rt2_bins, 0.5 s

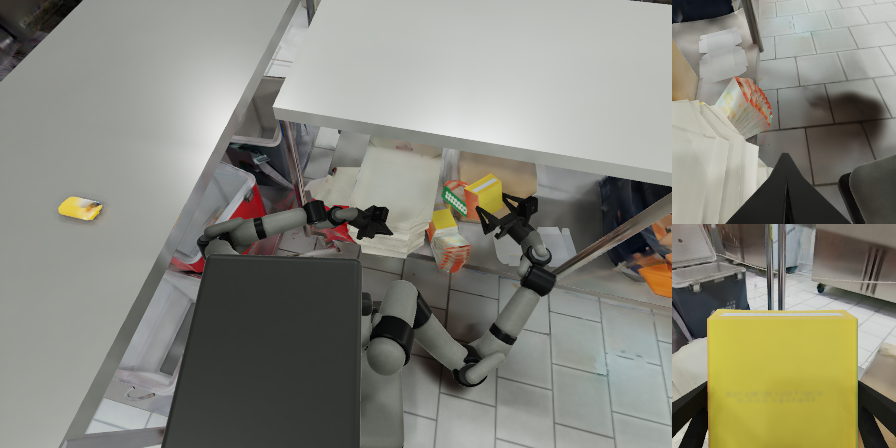R 351 -450 608, 85 52 -9, 52 -85 0, 85. L 315 -177 481, -19 -87 -46, -96 27 -10, 0. Camera -170 -43 1449, 47 3 -88, 3 -100 -2

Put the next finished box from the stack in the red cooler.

0 128 128 128 128 128 128 26 116 142 138 129 148 126 255
